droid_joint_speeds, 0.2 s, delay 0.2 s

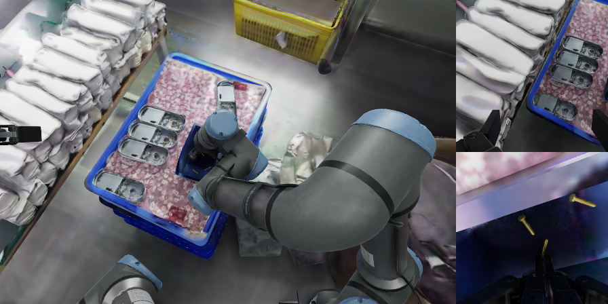R joints -45 -119 -115 -15 91 177, 531 45 19, 23 26 -94, -74 67 0, 3. L joints -45 -54 -110 -85 70 41, 374 367 438, 48 1 -87, 0 -100 -1, 88. Camera 66 -24 979, 42 -3 -91, -5 -100 1

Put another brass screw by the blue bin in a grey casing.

[0.01, 0.41, 0.13, -0.54, 0.00, 0.00, 1.00, 0.00, 0.00, 0.00, 0.00, 0.00, 0.00, 0.00]
